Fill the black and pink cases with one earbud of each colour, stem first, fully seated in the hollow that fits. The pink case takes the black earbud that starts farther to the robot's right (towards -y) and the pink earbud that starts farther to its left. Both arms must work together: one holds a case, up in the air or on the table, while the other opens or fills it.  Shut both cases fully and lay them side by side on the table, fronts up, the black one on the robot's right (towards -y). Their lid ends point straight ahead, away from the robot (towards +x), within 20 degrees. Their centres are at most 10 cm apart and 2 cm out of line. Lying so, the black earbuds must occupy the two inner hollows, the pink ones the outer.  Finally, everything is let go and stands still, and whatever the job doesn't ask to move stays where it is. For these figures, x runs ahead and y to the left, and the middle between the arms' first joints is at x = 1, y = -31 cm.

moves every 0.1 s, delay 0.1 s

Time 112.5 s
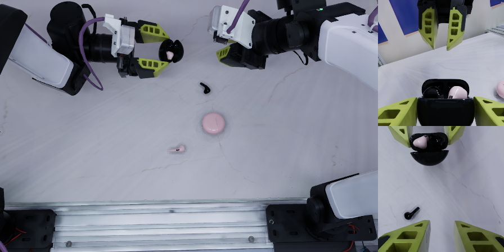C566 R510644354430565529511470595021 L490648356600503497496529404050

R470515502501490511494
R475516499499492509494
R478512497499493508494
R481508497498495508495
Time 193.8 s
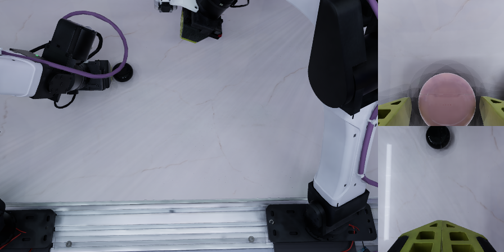C566 R493646362450586496495501600000 L440673360499582557600501500062

L500456492
L499459486
L497464476
L497467471
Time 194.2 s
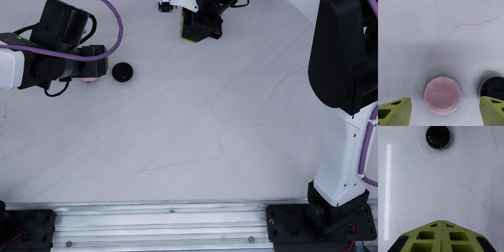C566 R493646362450586496495501600000 L441660359500581559600500500062

L496479476
L495488485
L494495492
L495496496
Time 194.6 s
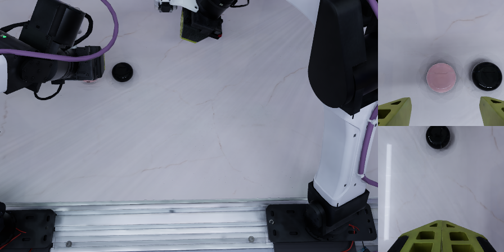C566 R493646362450586496495501600000 L441655353501582558600500499062

L497494498
L498493499
L498493500
L499494500
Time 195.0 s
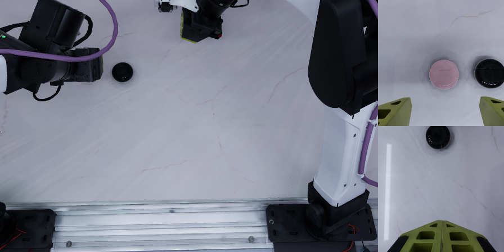C566 R493646362450586496495501600000 L441654352499582557600501500062

L500497500
hold
hold
hold
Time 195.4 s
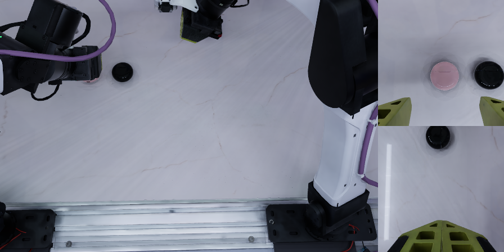C566 R493646362450586496495501600000 L440653352499581558600501500062

hold
hold
hold
hold
